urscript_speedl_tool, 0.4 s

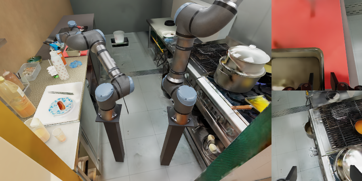R 540 71 932, 3 88 47, 100 0 -6, 88. L -644 705 1444, -13 95 30, 99 11 9, 32. Camera 800, -1 69 73, 100 2 0

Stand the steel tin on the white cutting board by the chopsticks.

speedl(in_tool([0.000, 0.000, 0.000, 0.00, 0.00, 0.00]), a=5) # right
rq_move(0) # right
speedl(in_tool([0.001, -0.001, 0.006, 0.00, 0.00, 0.00]), a=5) # left
rq_move(254) # left
